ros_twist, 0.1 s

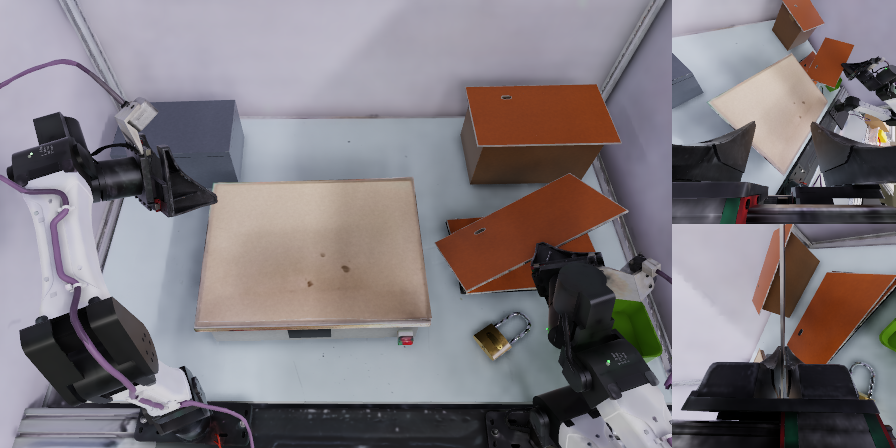R 258 -290 203, 92 -29 -28, -39 -46 -80, 5. L 298 283 301, 51 -78 -36, -62 -62 48, 86. Camera -169 34 937, 54 3 -84, 4 -100 -2

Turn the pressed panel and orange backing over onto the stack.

right_twist: {linear: {x: 0.025, y: -0.059, z: -0.107}, angular: {x: 0.37, y: 0.00, z: -0.25}}
right_gripper: {position: 0.000}
left_twist: {linear: {x: 0.000, y: 0.000, z: 0.000}, angular: {x: 0.00, y: 0.00, z: 0.00}}
left_gripper: {position: 0.086}
